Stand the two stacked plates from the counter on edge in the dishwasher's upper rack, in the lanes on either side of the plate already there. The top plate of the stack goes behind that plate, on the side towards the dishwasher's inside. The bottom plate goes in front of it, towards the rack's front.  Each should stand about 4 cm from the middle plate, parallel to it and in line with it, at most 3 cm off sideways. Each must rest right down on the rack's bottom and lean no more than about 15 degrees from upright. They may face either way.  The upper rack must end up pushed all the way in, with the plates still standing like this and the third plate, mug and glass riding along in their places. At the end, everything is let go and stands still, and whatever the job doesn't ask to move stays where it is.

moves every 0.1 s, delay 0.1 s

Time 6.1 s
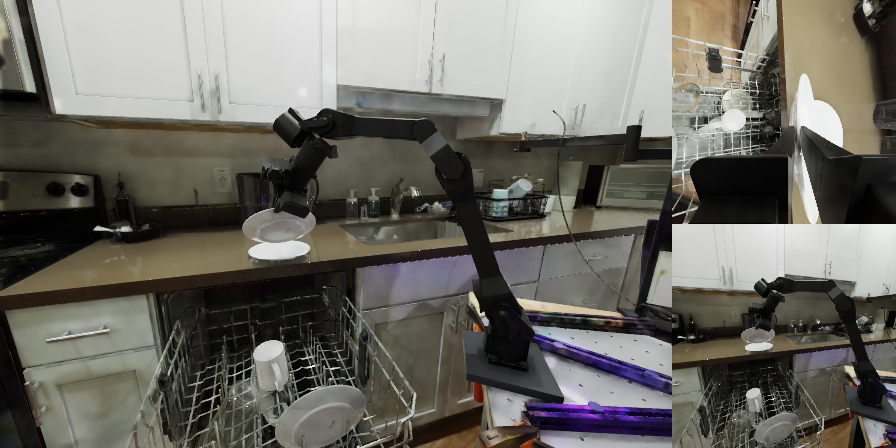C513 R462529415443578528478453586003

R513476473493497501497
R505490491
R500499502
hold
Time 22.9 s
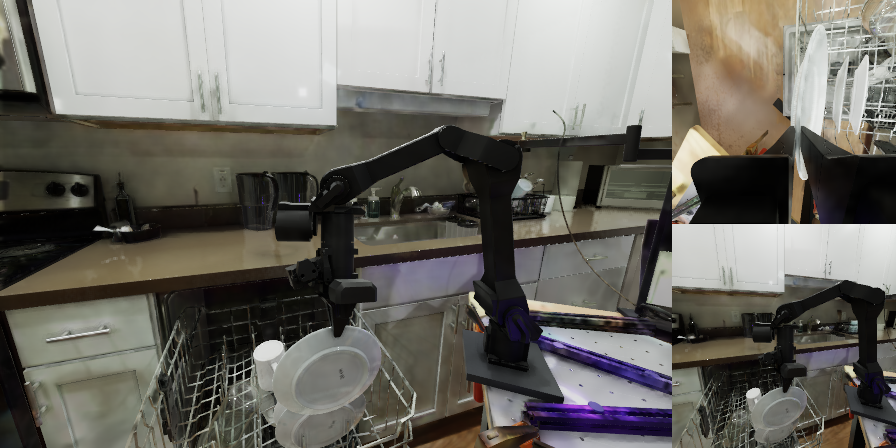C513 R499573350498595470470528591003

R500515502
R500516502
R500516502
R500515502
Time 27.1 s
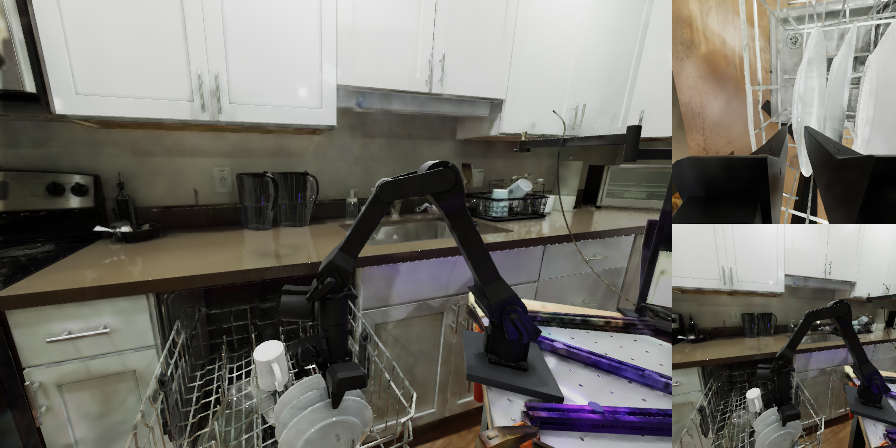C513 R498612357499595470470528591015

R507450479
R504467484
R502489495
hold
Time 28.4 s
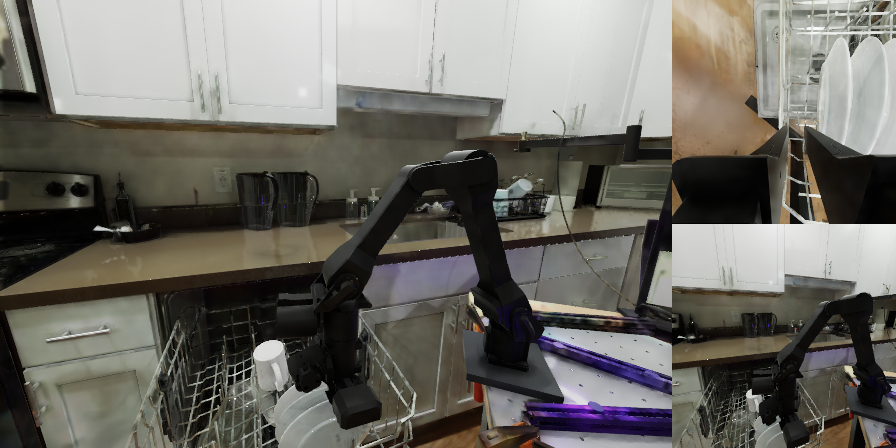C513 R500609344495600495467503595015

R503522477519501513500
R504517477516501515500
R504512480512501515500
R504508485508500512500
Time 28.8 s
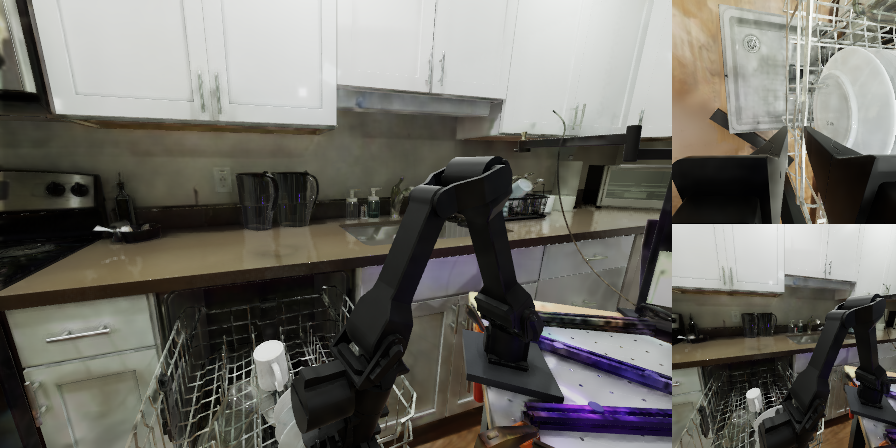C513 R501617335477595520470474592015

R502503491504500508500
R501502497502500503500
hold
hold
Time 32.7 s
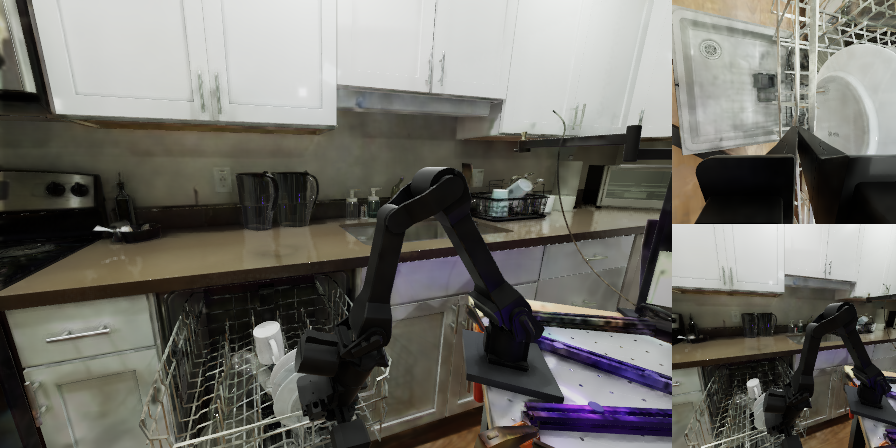C513 R492626363467591526472465589000

R496498515502500501500
R496498516
R496499517
R495499518
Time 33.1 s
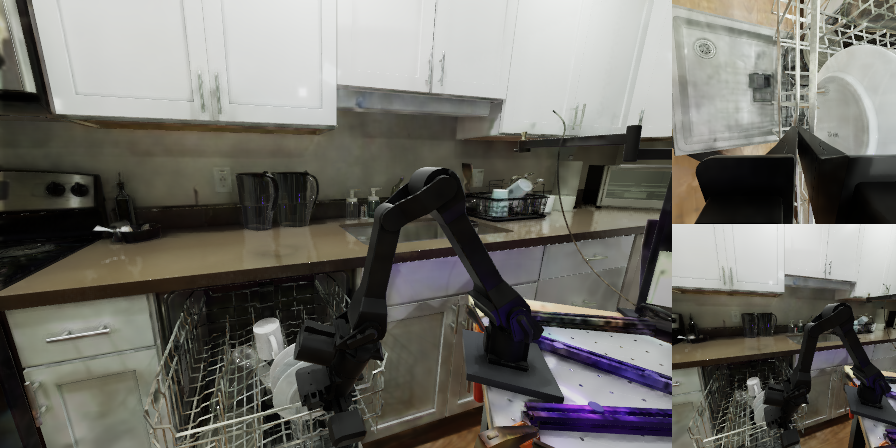C513 R491626369467591526471464589000

R495499518
R495499518502501500500
R495498518
R495498518
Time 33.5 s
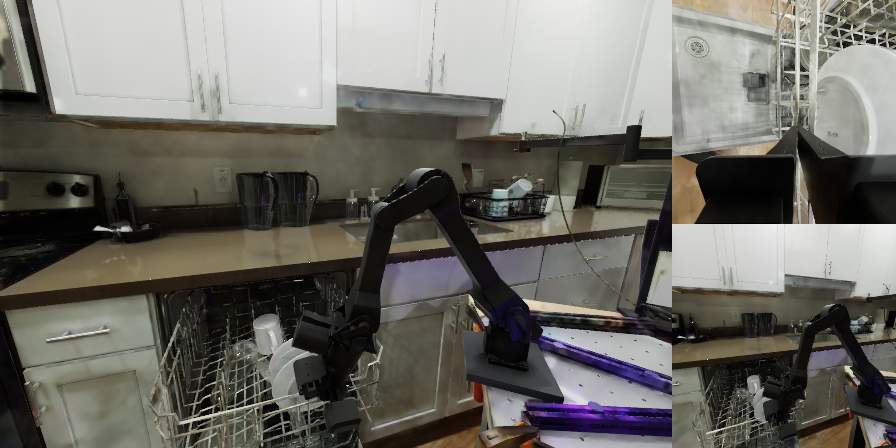C513 R489626374467591527471464589000

R496499515
R496499516502501501500
R495498517
R495498518503501501500
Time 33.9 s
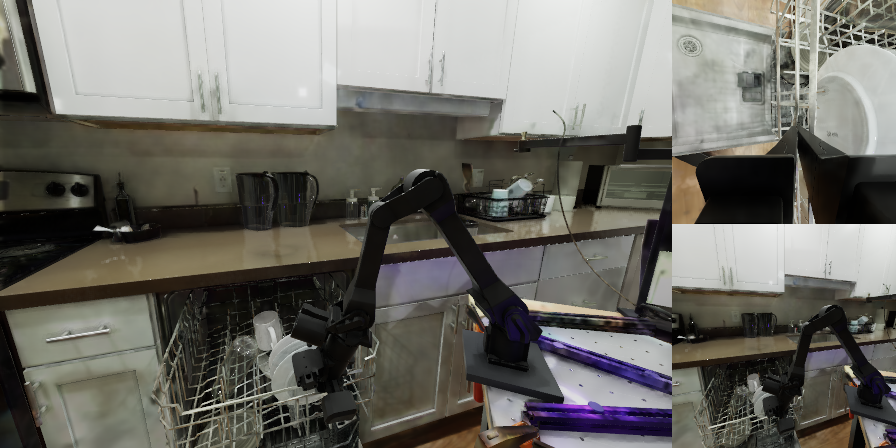C513 R487626380467590527472463588000

R495499518
R496499517
R495498518
R496499518502501500500
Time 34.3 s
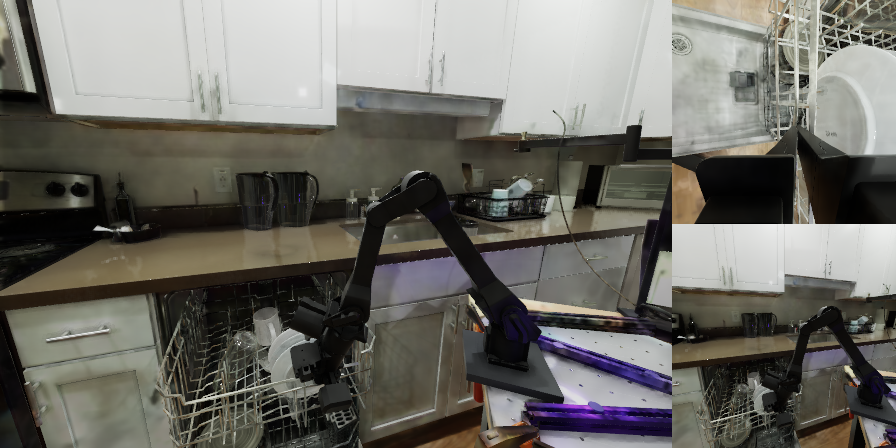C513 R486626385466590529472462588000

R495498516
R496499516503500501500
R495498517503501501500
R495498518503501501500
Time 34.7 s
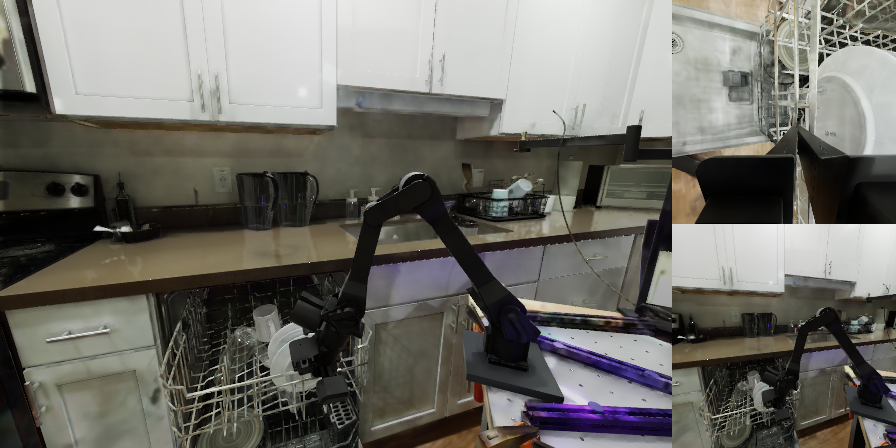C513 R484626390466589530472460587000

R495498518503501501500
R495498518503501501500
R494498518503501501500
R494498518503501501500
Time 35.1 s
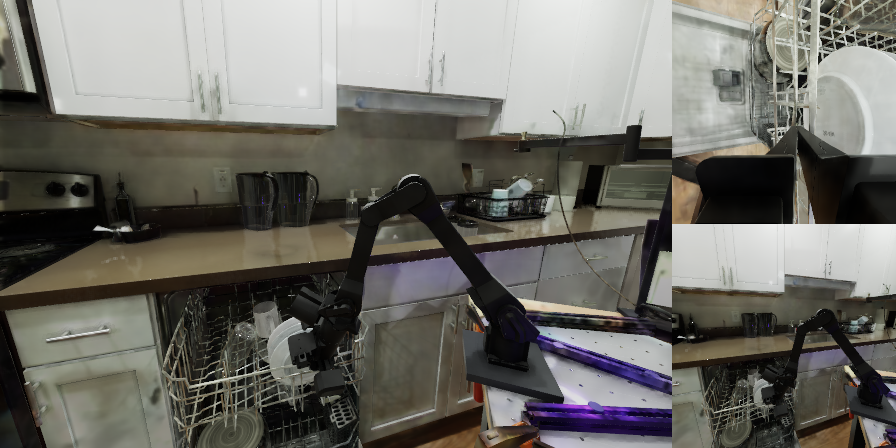C513 R483626396465588532473457586000

R496498516503500501500
R496498516503500501500
R495498517503501501500
R494498519503501501500
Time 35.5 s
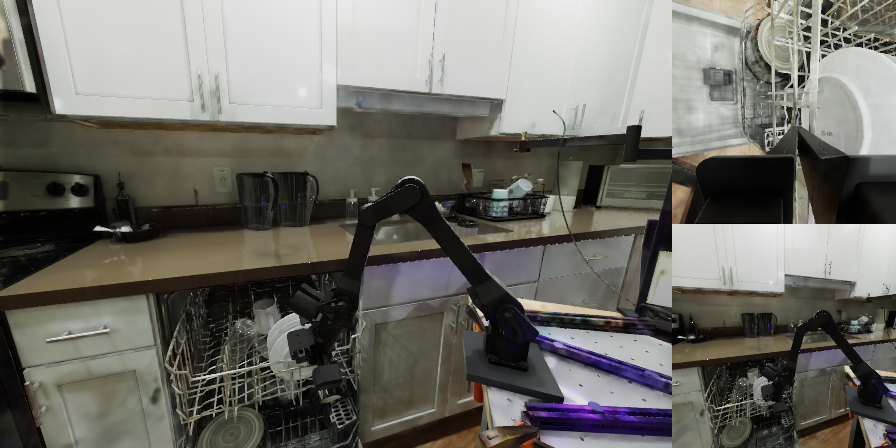C513 R481626402465587535472455585000

R495498519503501501500
R495498518503501501500
R495498518503501502500
R494497518503501502500
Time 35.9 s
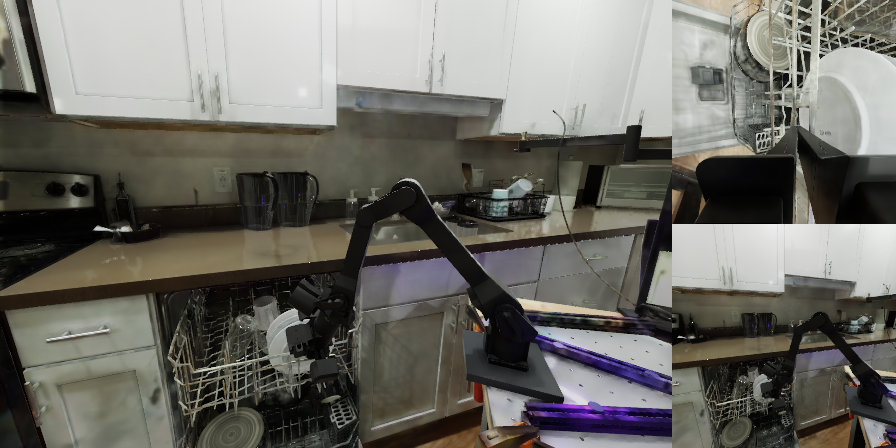C513 R479626407464586537473452584000

R496498515
R495498516503501501500
R495498517503501501500
R495497518503501501500
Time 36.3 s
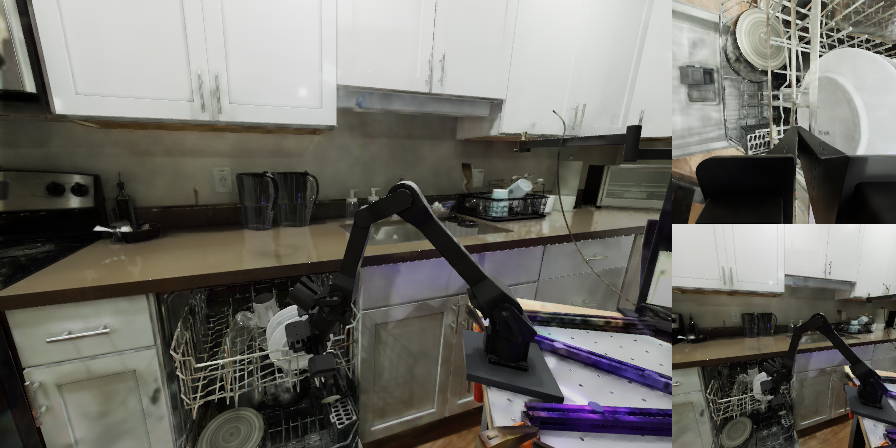C513 R478626412463584539474450583000

R495497518503500501500
R494497519503500501500
R494497519503501501500
R495497518503501501500
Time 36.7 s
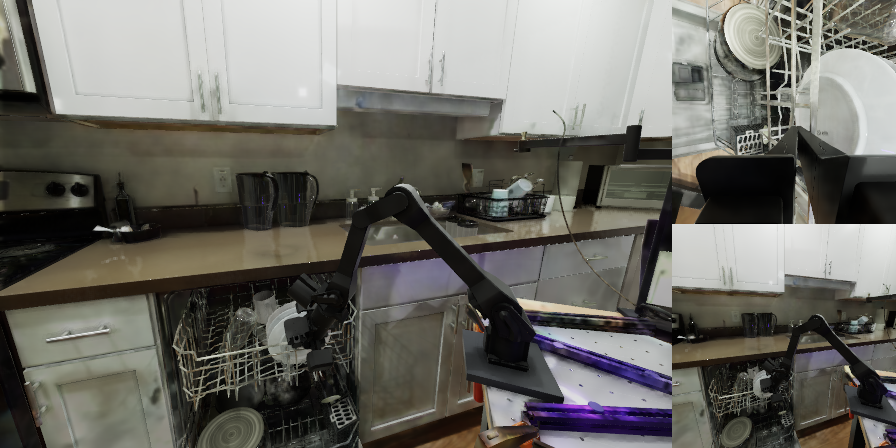C513 R476627418463583541473448581000

R496498515
R496497516503500501500
R495497518503501502500
R495497518503501502500
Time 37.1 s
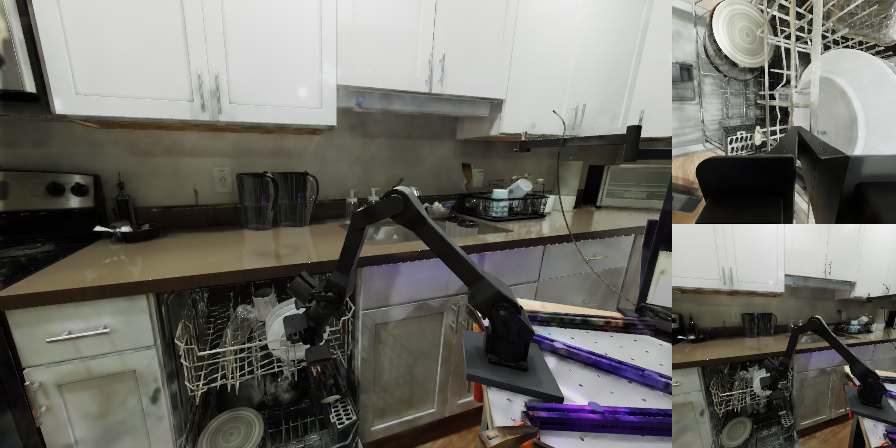C513 R474627423462582543474446580000

R495497519503501501500
R495498518
R495497518503501501500
R495497518503501502500
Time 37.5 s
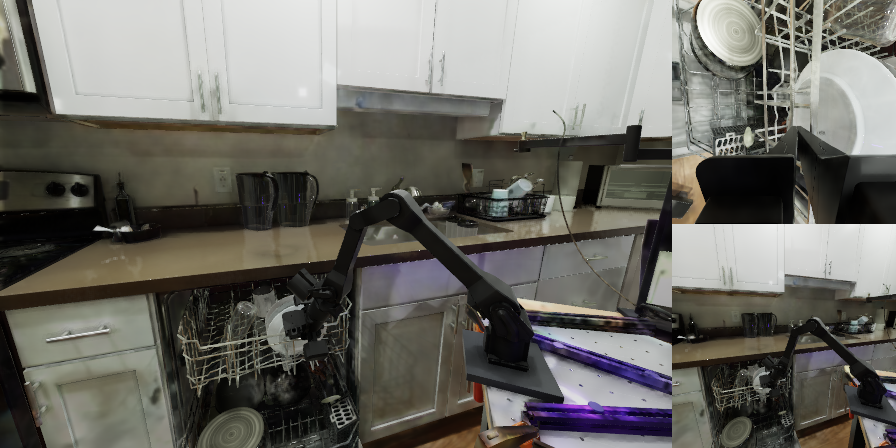C513 R473627429462580546474443578000

R495497515
R495497516502500501500
R496497515503500501500
R495496515503500501500
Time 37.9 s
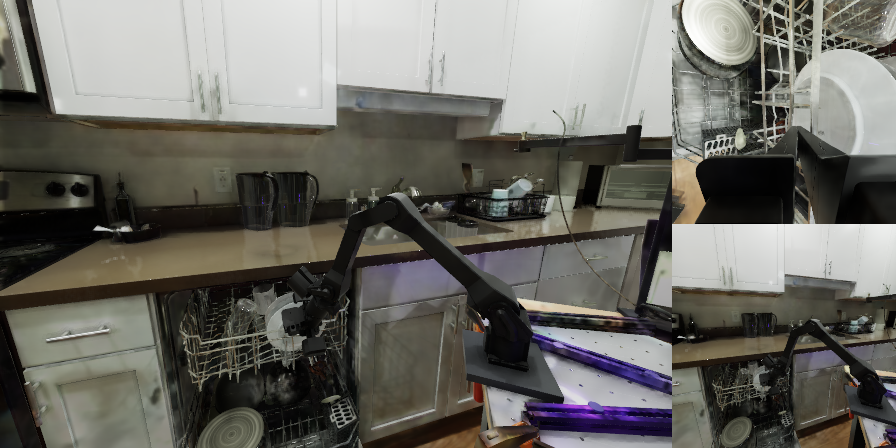C513 R471627434461579547475441577000

R496497514
R496497513502501501500
R497497512502501502500
R497496511
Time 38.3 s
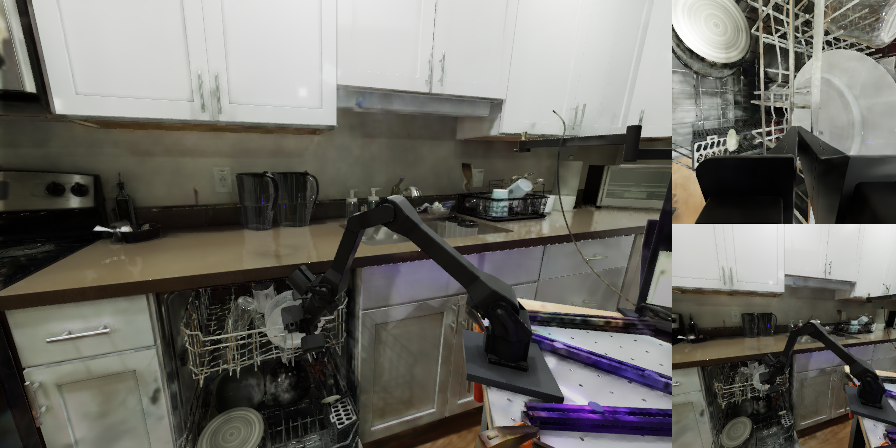C513 R470627437461578549475440576000

R497496511502501501500
R497496511
R497496510
R498497509502500501500
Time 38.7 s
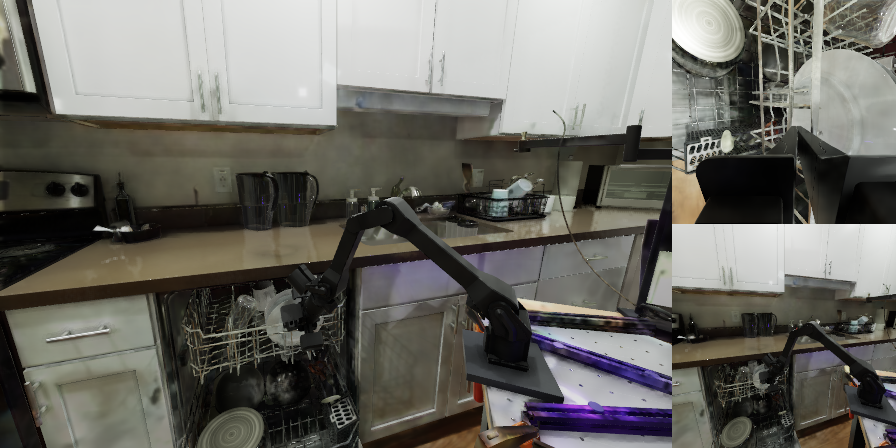C513 R469627440460577550476439575000

R498496508
R498496508
R498497508
R498496509502501501500
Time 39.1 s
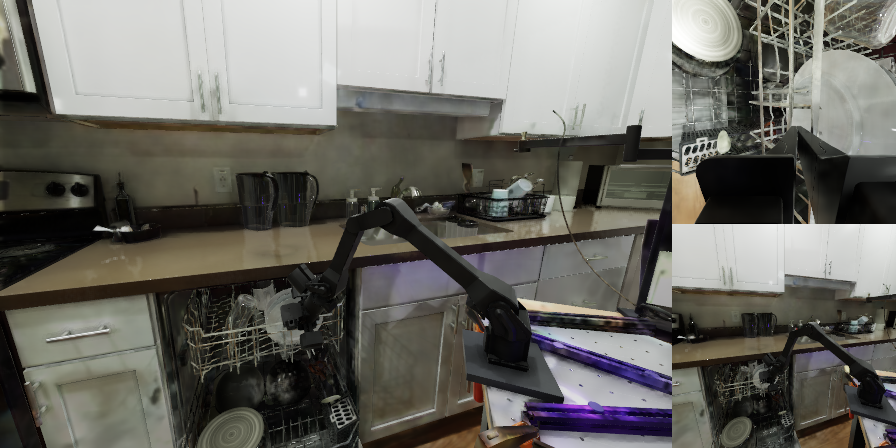C513 R469627442460577550475438575000

R498496508
R498497508
R498497509
R497496509
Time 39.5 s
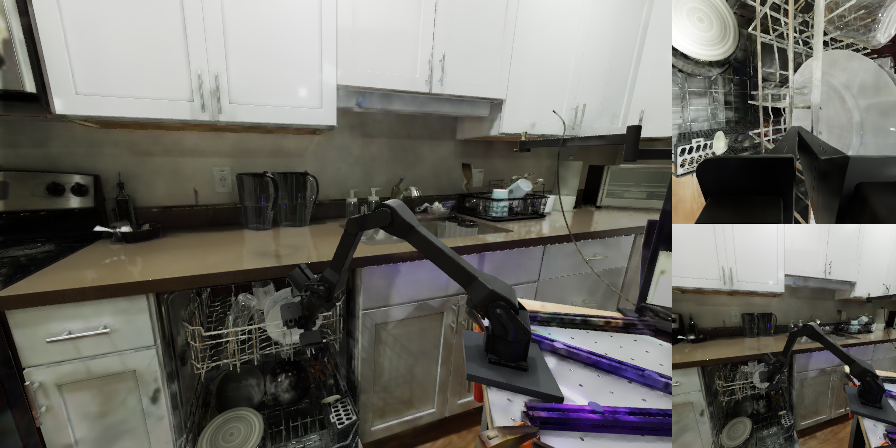C513 R468627444460576551476438574000

R498497508
R498496507
R499496506
R500497504
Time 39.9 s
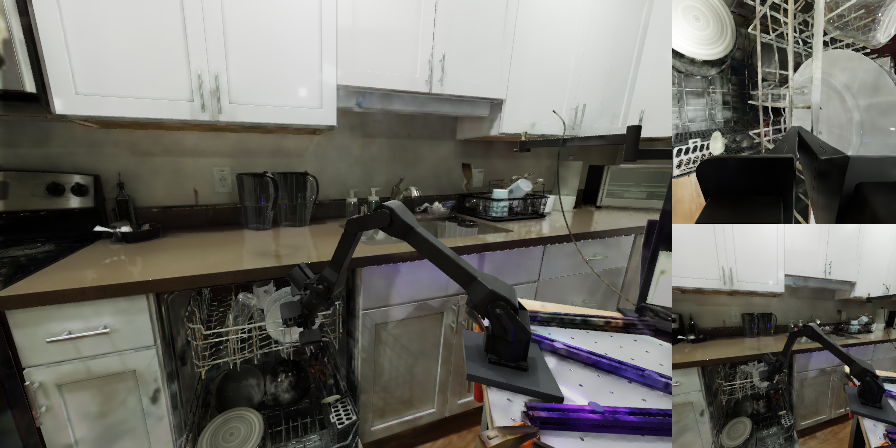C513 R468627445460576551476438574000

R499497504
R499496504
R499497504
R499497504
R499496503
R499496503
R499497503
R499497503
R499496506
R499496507
R499496506
R498496506
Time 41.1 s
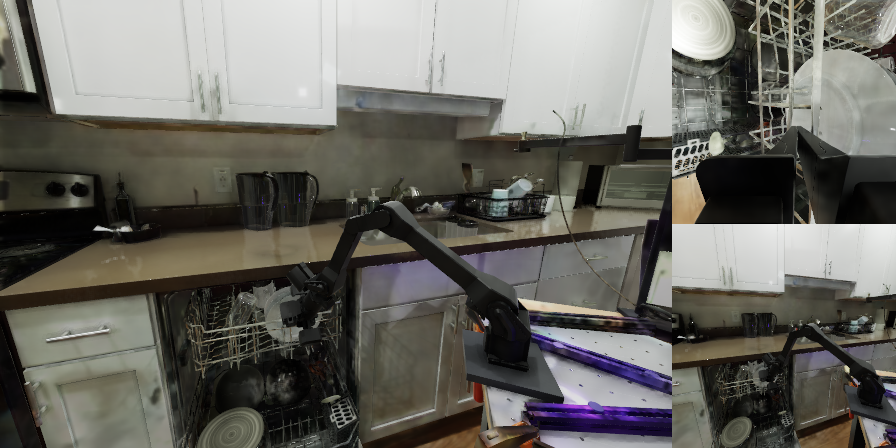C513 R467627446460576551476438575000

R500500500500500500500
R500500500
R501499502
R500498502
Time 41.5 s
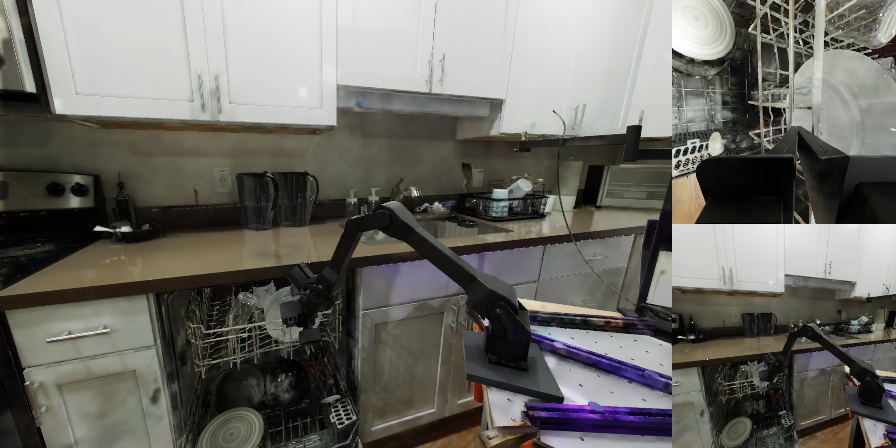C513 R467627446460576550476438575000

R503491492
R506484482
R510474469500500500540
R513470458500500500540
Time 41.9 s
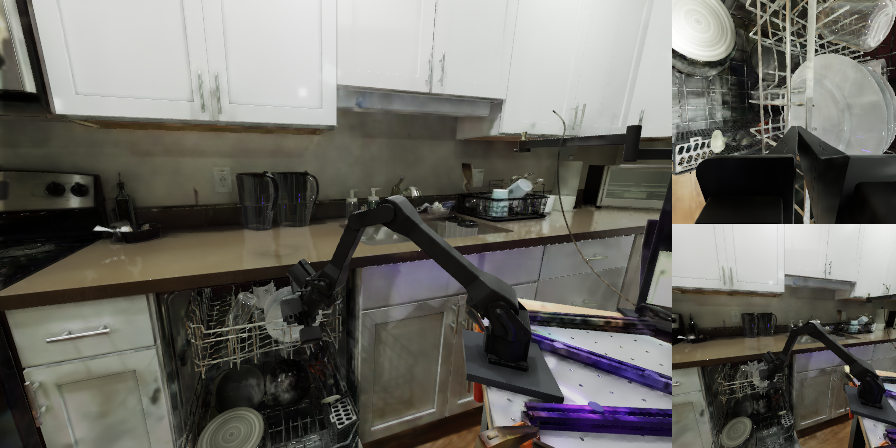C513 R469622442460576551476437574004

R515467454500500500540
R514466454500500500520
R508480473
R503494491
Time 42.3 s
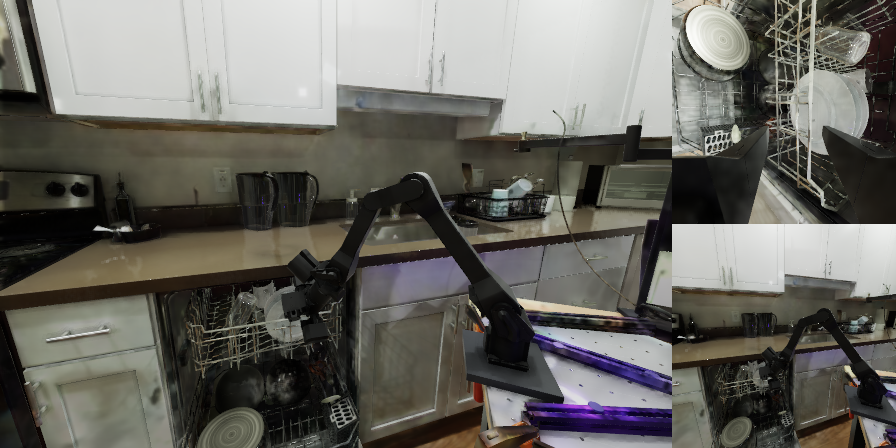C513 R473608423459575551476437574048

R502501501
hold
hold
hold
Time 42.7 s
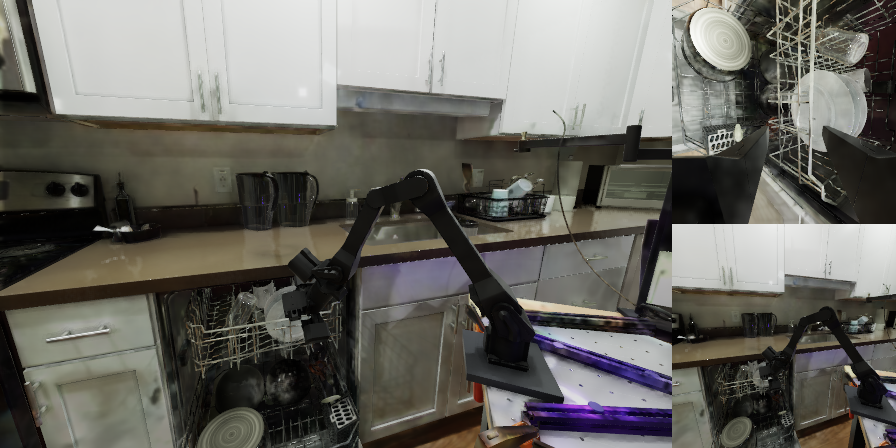C513 R474609424460575552477437574048

hold
hold
hold
hold
